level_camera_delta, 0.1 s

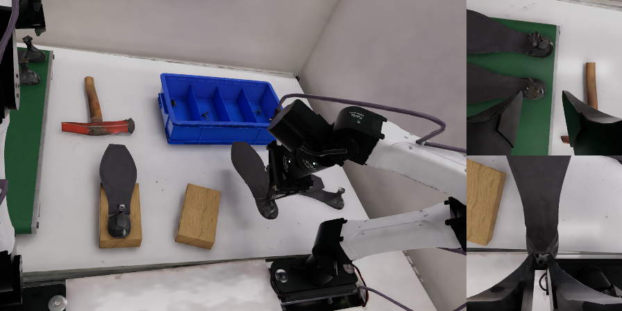R 267 567 485, -11 90 42, 96 -2 29, 14. L -317 534 778, -13 67 73, 94 -15 31, 46. Camera 715, 22 69 69, 95 -30 0

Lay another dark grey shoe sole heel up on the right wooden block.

R463494503507518501486 L500500500500500500501
